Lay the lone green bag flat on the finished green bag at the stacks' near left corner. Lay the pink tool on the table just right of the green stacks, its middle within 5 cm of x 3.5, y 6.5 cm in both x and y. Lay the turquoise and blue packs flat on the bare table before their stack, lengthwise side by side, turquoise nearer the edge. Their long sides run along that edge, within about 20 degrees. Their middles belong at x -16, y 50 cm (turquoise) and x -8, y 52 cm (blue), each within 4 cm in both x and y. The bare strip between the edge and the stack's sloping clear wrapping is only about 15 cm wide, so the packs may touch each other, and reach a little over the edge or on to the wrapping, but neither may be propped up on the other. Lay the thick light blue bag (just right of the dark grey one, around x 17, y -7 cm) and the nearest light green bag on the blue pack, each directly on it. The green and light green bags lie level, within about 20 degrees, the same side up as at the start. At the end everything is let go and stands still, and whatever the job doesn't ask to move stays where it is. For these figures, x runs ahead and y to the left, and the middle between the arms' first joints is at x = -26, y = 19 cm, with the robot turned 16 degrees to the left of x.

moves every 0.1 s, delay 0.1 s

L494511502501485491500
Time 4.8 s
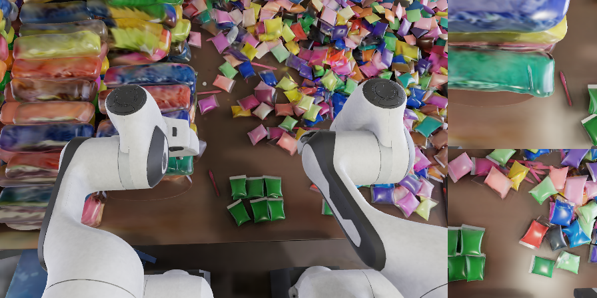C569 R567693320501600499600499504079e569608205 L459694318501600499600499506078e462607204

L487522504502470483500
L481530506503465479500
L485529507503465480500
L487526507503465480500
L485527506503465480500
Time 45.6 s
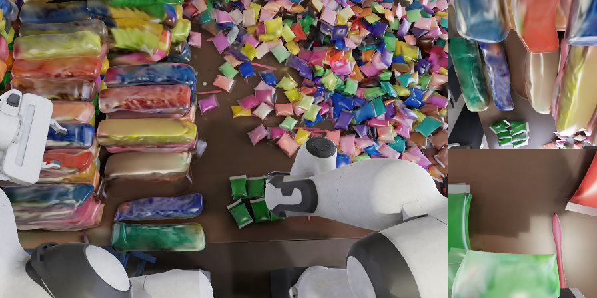C569 R549748305499598483599499487052e562602253 L402680320555583501499499600069e449601234

R431500486502497500500
R430500489502497501500
R429501494501497501500
R429501496500496500500
R429501499499496500500
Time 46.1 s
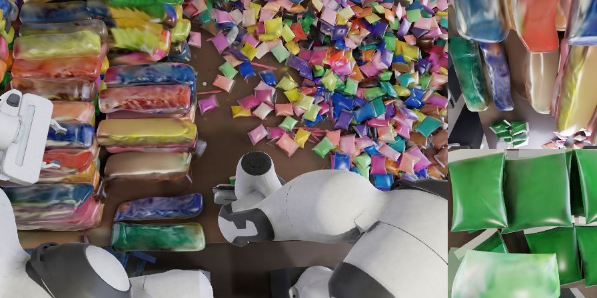C569 R512748299499599486600500494052e554604255 L402680320555583501499499600069e449601234

R429500500499496500500
R429500499500496500500
R429500499500496499500
R433501500500496499500
R435501501500497499500
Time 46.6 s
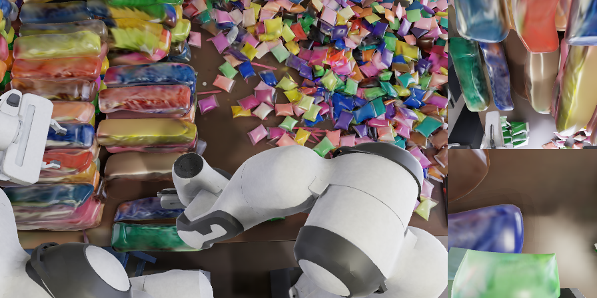C569 R474748298500599486600500502052e543611269 L402680320555583501499499600069e449601234

R438501500500497499500
R439501499500496499500
R457508501
R475516502
R493513501
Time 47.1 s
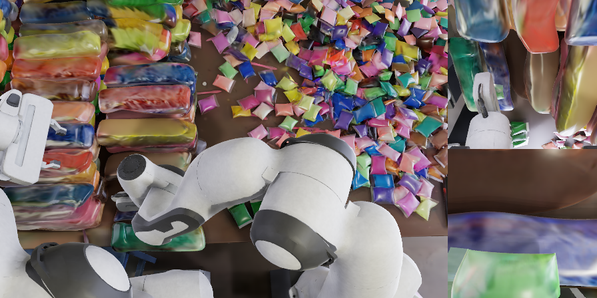C569 R446751297502599486600499508052e529621277 L402680320555583501499499600069e449601234

R497502500
R499495500
R500497499
hold
hold
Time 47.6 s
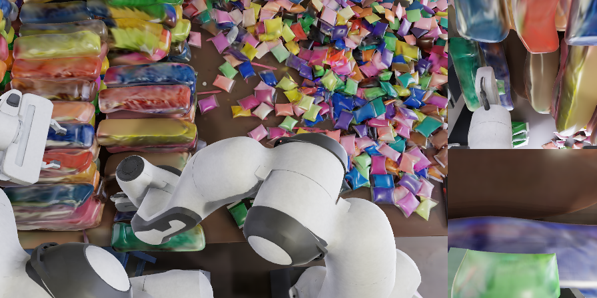C569 R445753297502599486600499508052e527624278 L402680320555583501499499600069e449601234

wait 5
R501505498
R501512496
R500510497500499501518
R499505500500499500518
R500499502500500500513
hold
hold
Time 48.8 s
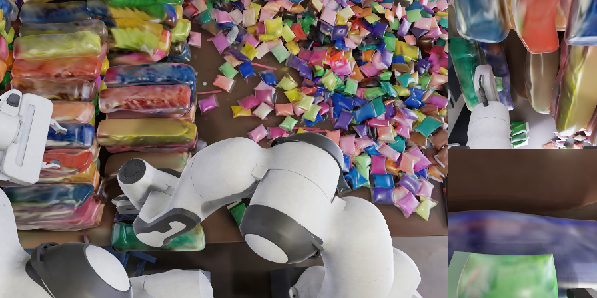C569 R445756296501599486600500508070e527624279 L402680320555583501499499600069e449601234

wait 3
R502486500501498499500
R504471500501497498500
R527472503501496497493
R548485506501495498493
R569501509501495498500
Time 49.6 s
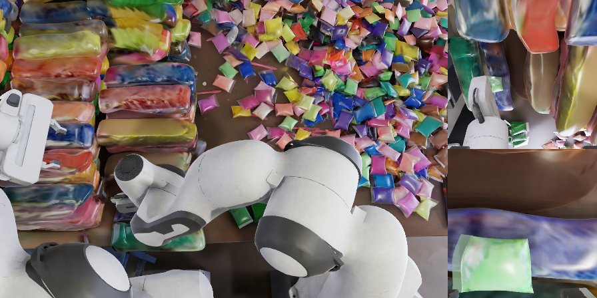C569 R451747297505599487599497513061e532618274 L402680320555583501499499600069e449601234

R573502508501494498505
R574500507501494497500
R574501508502494498500
R574502509502494498500
R574502509502494498500
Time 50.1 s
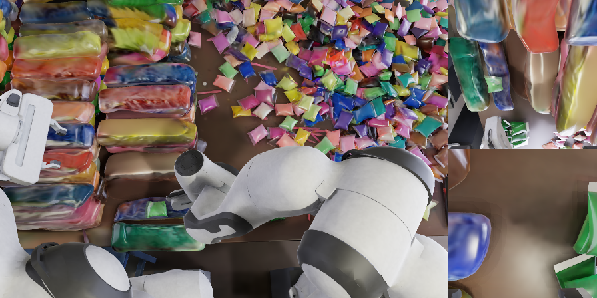C569 R490748302511599490597491524060e547608265 L402680320555583501499499600069e449601234

R574501510502493497500
R574502510502493497500
R575502510502494497500
R574502510502494498500
R574502511502493498500
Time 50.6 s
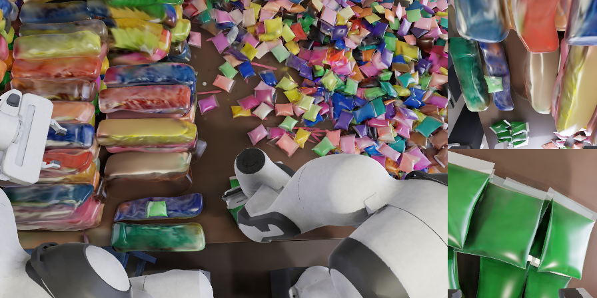C569 R529749307517598494593486534060e558603257 L402680320555583501499499600069e449601234

R575502511502493497500
R575502511502494497500
R575502511502494497500
R575502511502493497500
R575503511502493497500
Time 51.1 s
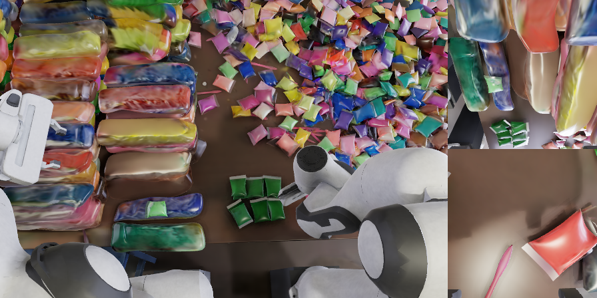C569 R569750312523597499587480545060e569603257 L402680320555583501499499600069e449601234

R573504512502494497500
R571504511501494497500
R555503509501495498500
R542502507501496499500
R518501503
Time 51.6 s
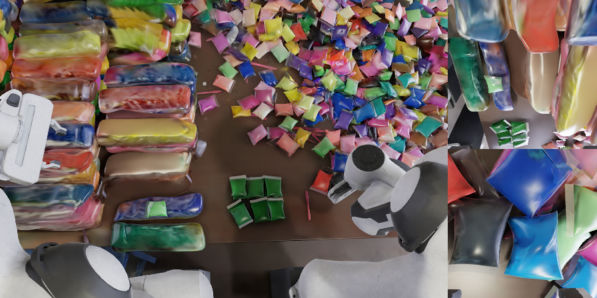C569 R603751316527596504581475552060e581605263 L402680320555583501499499600069e449601234

R506501502
hold
hold
hold
hold
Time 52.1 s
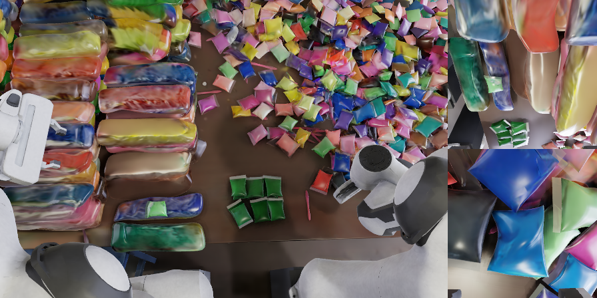C569 R606751317527596505580475554060e583607266 L402680320555583501499499600069e449601234

R506512500
R510525499
R512530501
R510524504
R505512504
R500508502
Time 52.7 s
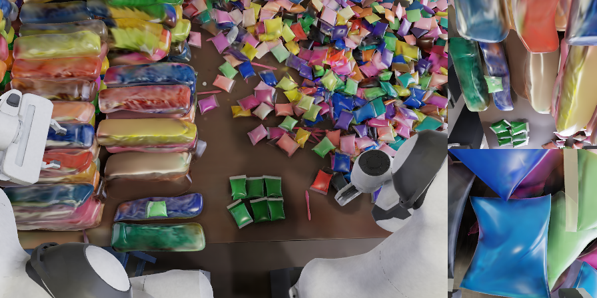C569 R610762317527596504581475554060e587613278 L402680320555583501499499600069e449601234

R497504504
R497503506
R497501506
R497501506
R498500504
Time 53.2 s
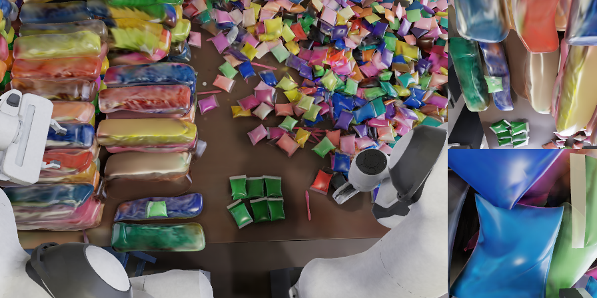C569 R609764319527596505581475553060e588615281 L402680320555583501499499600069e449601234

hold
hold
hold
R502496497500499500508
R503493494500499500508
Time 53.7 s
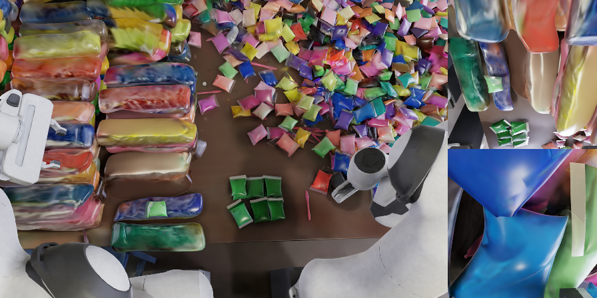C569 R609764320527596505580475554061e587614280 L402680320555583501499499600069e449601234

R501482494501500500505
R497475496
R491474497500499499500
R487479496
R490490498
